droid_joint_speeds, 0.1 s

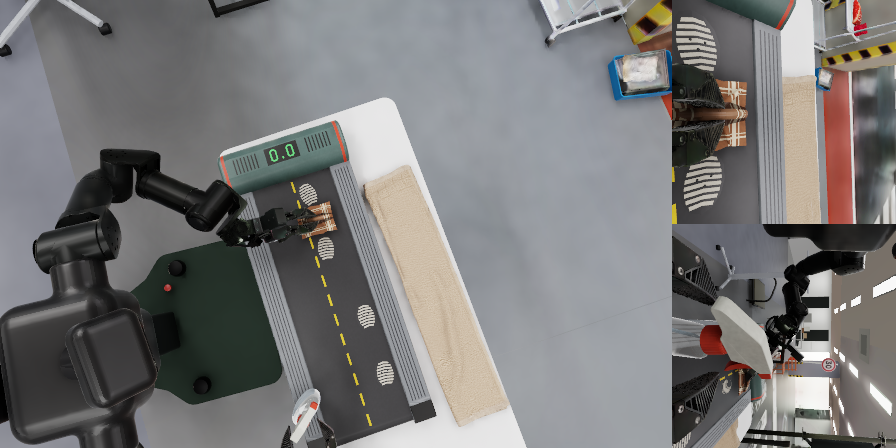R joints 95 -106 -43 -79 -97 -56 87, 336 -287 246, -2 100 -5, 100 2 0, 70. L joints -1 43 -21 -126 66 36 52, 484 214 104, 81 2 -59, 3 -100 0, 12. Camera 490 21 1477, 4 12 -99, 97 -25 1

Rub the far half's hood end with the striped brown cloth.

[0.00, 0.00, 0.00, 0.00, 0.00, 0.00, 0.00, 0.26, 0.19, 0.17, 0.39, 0.13, 0.00, 0.00, -0.41, 1.00]
